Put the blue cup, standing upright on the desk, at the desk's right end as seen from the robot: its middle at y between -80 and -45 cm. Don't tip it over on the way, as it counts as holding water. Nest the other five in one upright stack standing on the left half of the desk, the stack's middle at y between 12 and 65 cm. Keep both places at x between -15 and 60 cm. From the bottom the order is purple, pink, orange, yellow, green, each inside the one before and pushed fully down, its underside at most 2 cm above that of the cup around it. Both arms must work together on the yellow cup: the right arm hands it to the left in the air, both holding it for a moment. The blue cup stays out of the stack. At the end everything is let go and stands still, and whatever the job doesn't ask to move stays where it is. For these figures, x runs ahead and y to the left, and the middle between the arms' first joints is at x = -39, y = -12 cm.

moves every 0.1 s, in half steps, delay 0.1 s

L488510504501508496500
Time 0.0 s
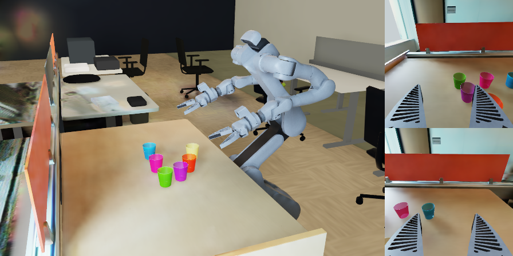C520 R482653762413537467465501594119e639604800 L526656638414538466465504593119e678604694

L475522506503516492500
L454532511507526488495
L439540516506532483495
L427544518505538481494
L421550518504542478500
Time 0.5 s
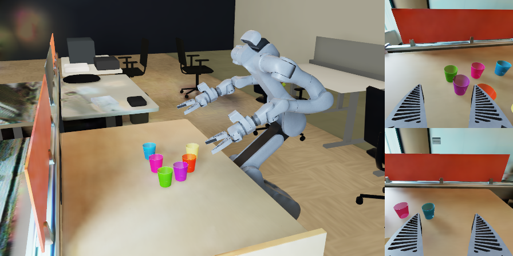C520 R482653762413537467465501594119e639604800 L518665640414549485485503599113e670617679

L418550515502544477494
L417548510497544478495
L427542503495540479494
L435536502494534481500
L451524495494524487500
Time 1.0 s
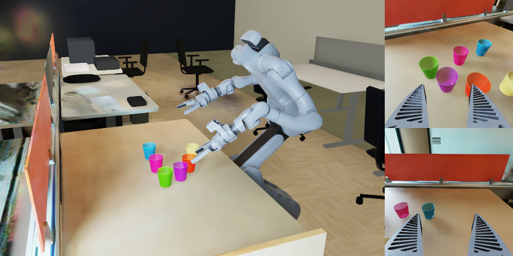C520 R482653762413537467465501594119e639604800 L498682647429568519525500597102e643628640

L462514493495518492500
L480506497498510495500e469480463
L489496494
L497498497
hold
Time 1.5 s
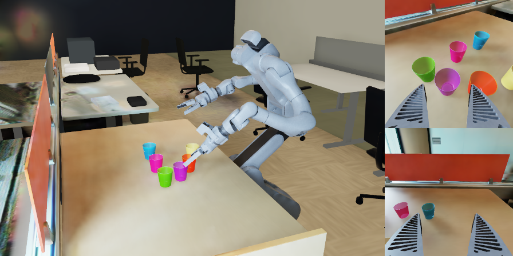C520 R482653762413537467465501594119e639604800 L494684646434571522533501595102e632625628

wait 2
L488510504
L476522508
L466528507
L459530502
L462526499
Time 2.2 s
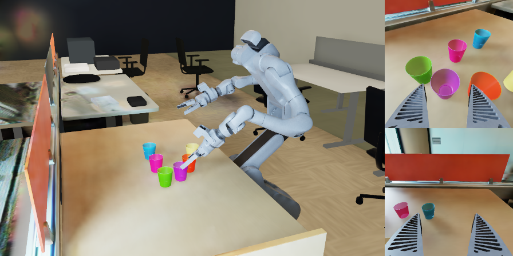C520 R482653762413537467465501594119e639604800 L489689649434572523533500594102e628627628

L468520499
L480510497499498502495
L487504495499498502495
L493502495499500502494
L497500497497500501494
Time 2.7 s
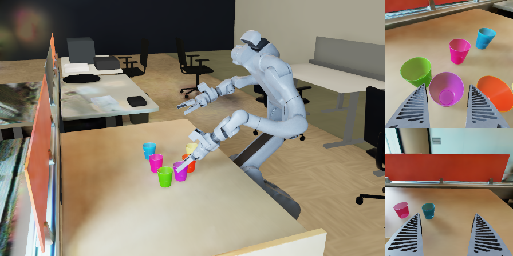C520 R482653762413537467465501594119e639604800 L484693649434571523533500595096e623629629

L499500496497500501494
L501500496498500499494
L501500496500498500494
L501500496500498500494
L501500498500500500494e499494496
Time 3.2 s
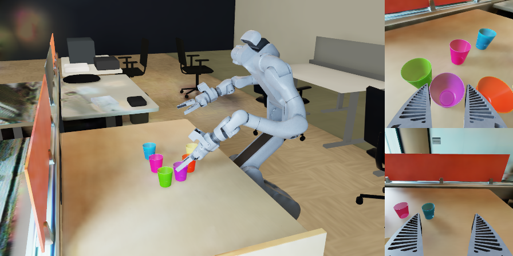C520 R482653762413537467465501594119e639604800 L484693649433571523532500595082e623629629

L501500498498500499494e500494494
L500500500500500500494
L499500502500500500495
L499500502500500500495
L503482497500500500507
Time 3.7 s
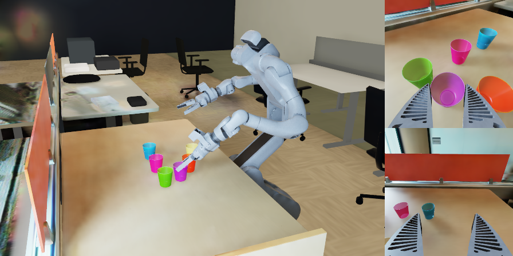C520 R482653762413537467465501594119e639604800 L484693649433571522532501595079e624628628

L506462494
L525454473
L542454454
L564480436
L575502427
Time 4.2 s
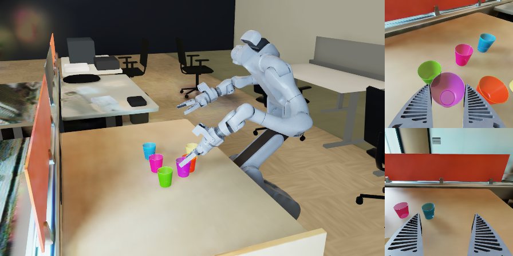C520 R482653762413537467465501594119e639604800 L489683640432570521532502595079e629624626

L573518433
L566524441
L549520454
L536516464
L518508481
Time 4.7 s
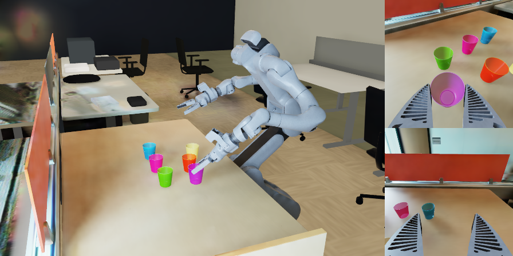C520 R482653762413537467465501594119e639604800 L504685625433571522532501595079e642616627

L505504493
hold
hold
L501516498
L501530498
L501532496
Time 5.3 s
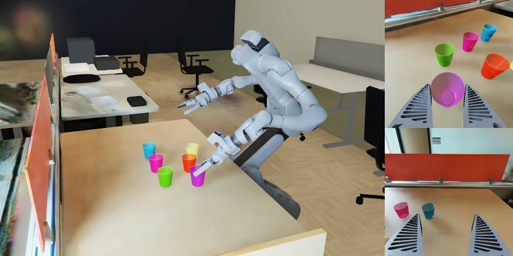C520 R482653762413537467465501594119e639604800 L505687624433571523533501595079e643615627

L499528496
L499520497
L499512497
L497504497500500500520
L498502495500500500520
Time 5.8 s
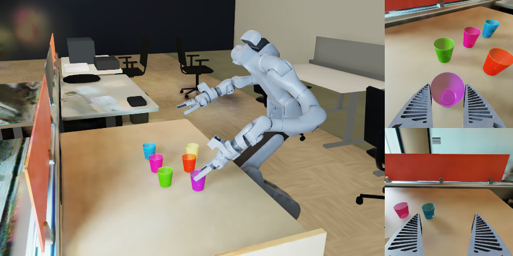C520 R482653762413537467465501594119e639604800 L506693624433571523532500595083e643617628

L499500497500500500511
hold
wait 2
L491482507
L484464515
L459456538499502502500
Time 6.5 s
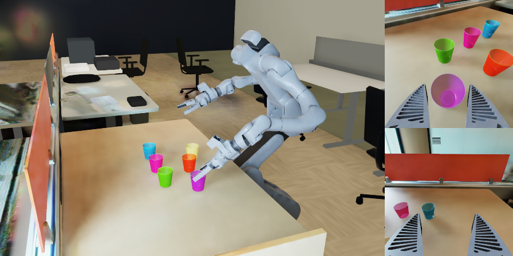C520 R482653762413537467465501594119e639604800 L504690625434571523533500595097e639618627

L439458557
L420462573500504500500
L410466578
L402466575499502504500
L401468579501502504500
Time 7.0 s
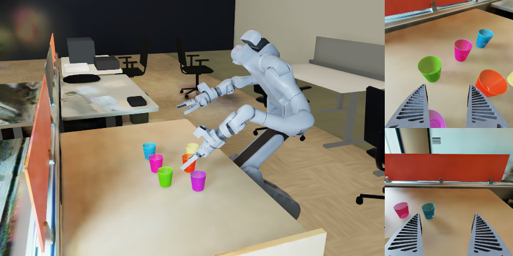C520 R482653762413537467465501594119e639604800 L486685644435572524536500593097e623623624

L400472581501504504500
L399474580
L408484567
L417490559499500502500e408512513
L437498543e434502506
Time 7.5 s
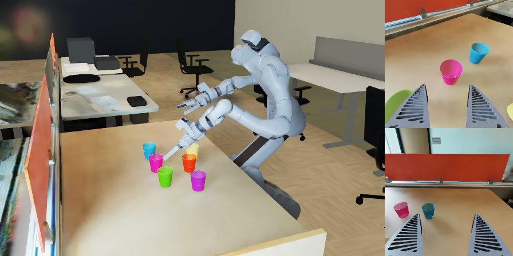C520 R482653762413537467465501594119e639604800 L467683663435572526538500592097e601630626

L454498528501502503500
L477500515
L492496505
L497496501
hold
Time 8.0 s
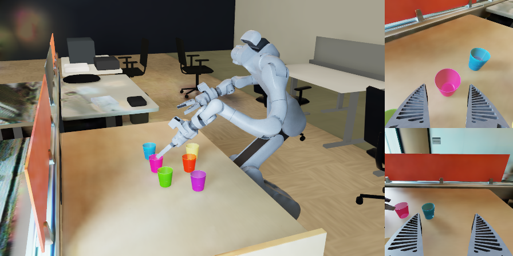C520 R482653762413537467465501594119e639604800 L459684668435571527539501592097e592631627

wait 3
L489512507
L480524510
L469530510
L463532508
L468528507
L471522504
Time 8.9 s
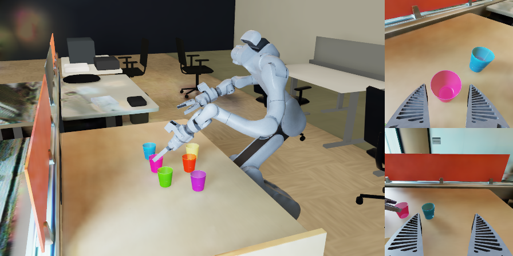C520 R482653762413537467465501594119e639604800 L454690672435571528539500592097e588632629

L481514500497498501495
L488506498497498501495
L496504499498500499494e496490492
L498502495498500499494e498490489
L499498491499500502494
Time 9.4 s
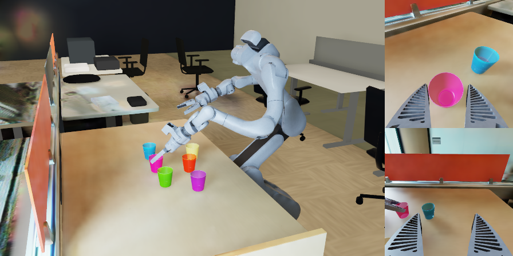C520 R482653762413537467465501594119e639604800 L450693673435571527539500592087e585632630

L499500497499500502494
L502502501500500500494
L502502501500500500494
L501502498500500500494
L501500498500500500495
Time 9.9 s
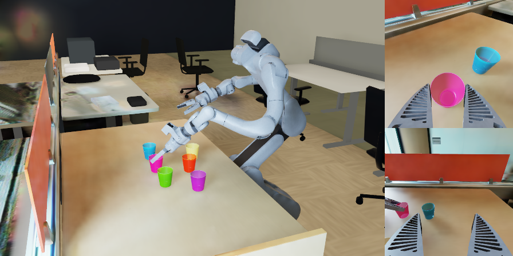C520 R482653762413537467465501594119e639605801 L450693672435571527539501592079e585631629

R489508490501496496500 L503478497500500500495
R480516478502492494500 L508456495500500500507
R464520459503484492500 L525434477
R453528449506480489500 L543424463
R440530438507476488495 L570434442
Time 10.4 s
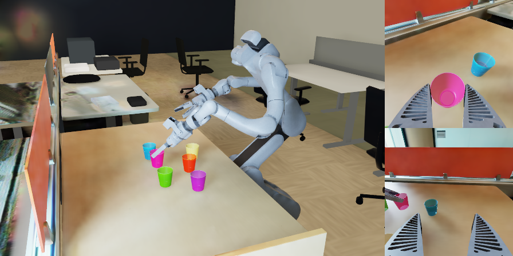C520 R478659758418543462458501591119e630617803 L453682669434570527538501592079e588629626

R433530431507474488495 L587446431
R431532432509476488494 L598462425e596446452
R430532434510476489500 L601470426e605434457
R431532432510474489494 L602478418
R430532434512474490500 L605486423
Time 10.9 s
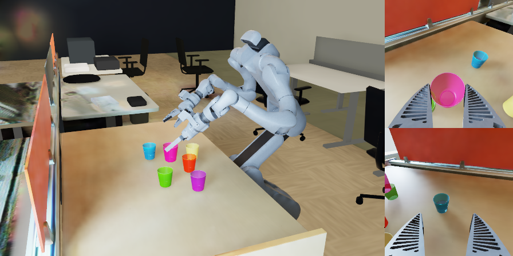C520 R464670741435557450440501580109e592645807 L474666649433570527538501593079e609617617

R431534437512474490495 L609502429
R430534441512474490500e336498513 L611512430
R434530448513478492500 L600526434500502494500e596448516
R438524460513482494500 L591532442500500494500e578460520
R453516470508486496500 L569528457
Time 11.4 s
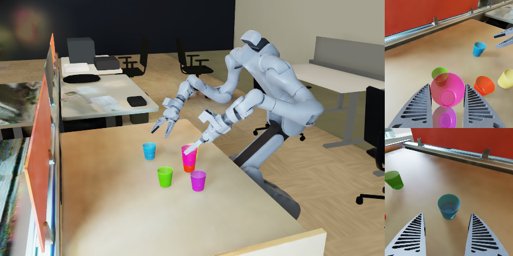C520 R449681725454568444423501564103e554648809 L497663629434570526539502592079e635604617

R463510480505490498500 L551526472
R479502486 L525514484
R489496494 L508508495
R499498496
R503500497
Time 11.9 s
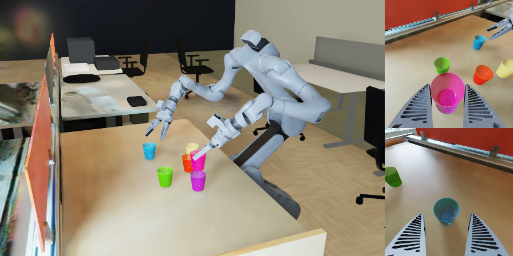C520 R443683722458571444420500560103e542645808 L505666624435571527539501592079e643601620

R503500497
R501498496
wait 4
R495512490 L503518499
R488524481 L504536499
R476530478 L502562501
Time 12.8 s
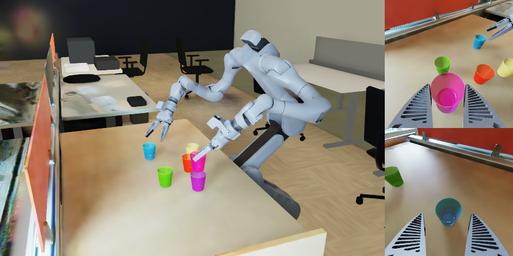C520 R444685719459571443419501559103e542646807 L506669624435571527539501592079e643602620

R470532476 L501578498
R474528478 L499570497
R476522483 L499558497
R484512492501502503495 L497538497
R488504498501502503495 L496524494
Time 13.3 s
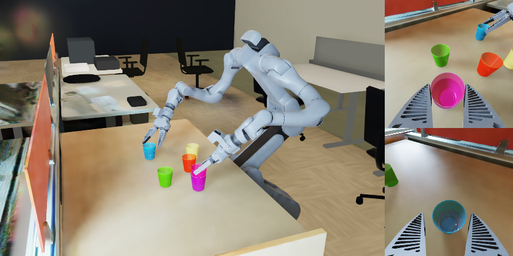C520 R440692714459571443419501559102e540646803 L506686625435571527539500592079e642606622

R492500499502502501494e491494507 L496514494
R493500502502502501494e491494512 L497508497
R493498508501502503494 L496504499500500500519
R496500505499500502494 L496500499500500500519
R499500502500500500494 L497498497499500502511
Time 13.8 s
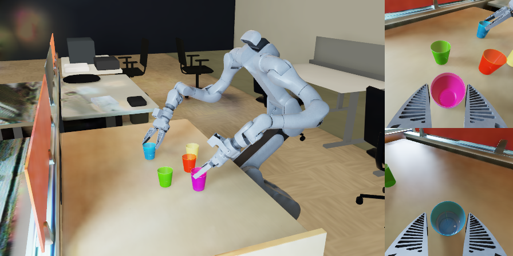C520 R439692713458571443420500559089e539646804 L506689624435571527539500592095e642607622

R499500504500500500494
R499500504500500500494
R497500501500500500494
R500500500500500500494
R500498500500500500494
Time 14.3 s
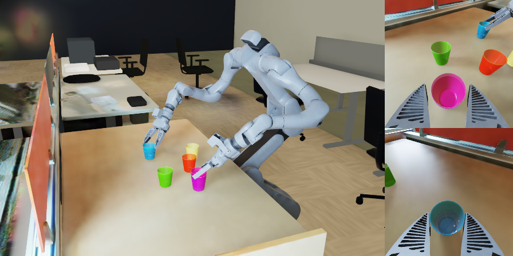C520 R439692714458571444420500559079e539646804 L506689624435571527539501592096e642607622

R498498499500500500495
R499482504500500500495 L499486502
R500464506500500500507 L499474502500502500500
R499450532 L501460522501506498500
R500446558 L500452536503508499500
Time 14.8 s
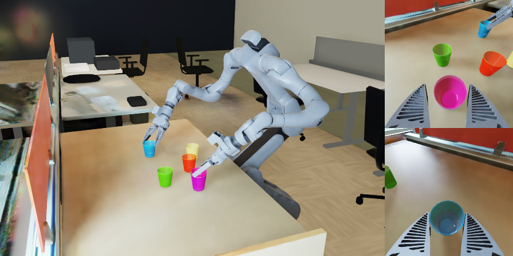C520 R438688715458571443420501560078e538645806 L505685624435571527539502592096e642606622

R503468586 L499462557503510499500
R508488601 L499474574501510498500
R508504607e533466591 L496486582500508500500
R510514608e541462587 L495498583502508501500
R507520615 L495504583502508501500
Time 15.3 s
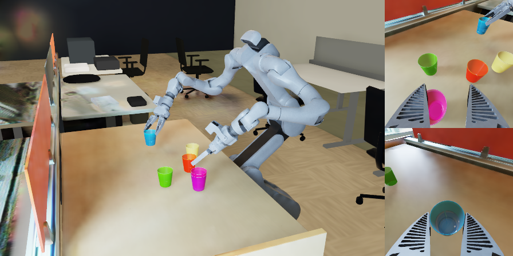C520 R438680738458570443420500560078e542638822 L505679639437571531546502589096e641605621

R510522612 L494506581502508501500
R512524608 L494506581503510499500
R509524610 L494508581502510501500
R508522612 L494508570500508500500
R508520612 L495510562500506500500
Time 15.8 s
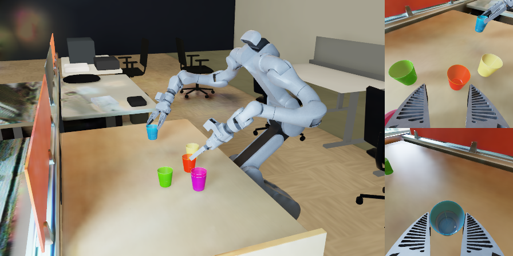C520 R438682766458570443420500559078e552631836 L504682659440571537553501585096e638608620

R508520601 L494506545
R506520589 L497504533502504501500
R505514568 L498500518
R503510550 L498498506
R501506526
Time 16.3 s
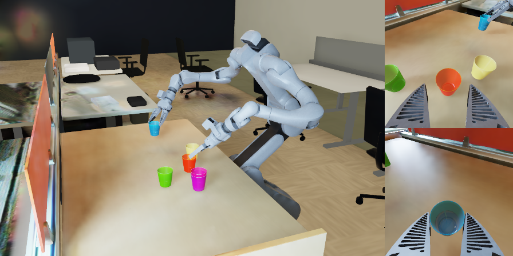C520 R439684787458571443420501559078e557626841 L503683667441571538555501583096e635610620

R500504511 L501498504
R501502504 L501498504
R499502504 L501500504
L501500504
hold
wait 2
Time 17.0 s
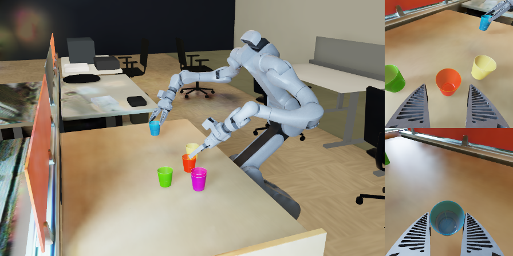C520 R439685789458571443420500560078e558626842 L503683667441571539555500583096e634610620

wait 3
R501516498 L491512507
R501530498 L480522514
R498532499 L466528511
R496526501 L461530509
R496518501 L462524505
R497510501 L465518502
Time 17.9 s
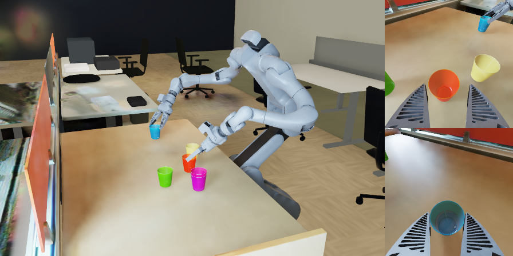C520 R439691789459571443419501559078e558627840 L498691673442571540556499583096e628614619

R497504501500502500520 L475510497497498503495
R497504501500502500520 L485502495497498503495
R500504500500500500512 L493500495497500501494
L496500494498500499494
L496502492498500499494
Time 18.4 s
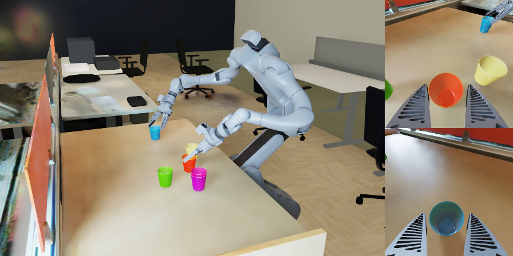C520 R439692789458571443420500559097e558628840 L495692674441571539556500583088e625617620

L500504494500498500494
L502504494500498500494
L499502497500500500494
L497500497499500502494
L499500497499500502495
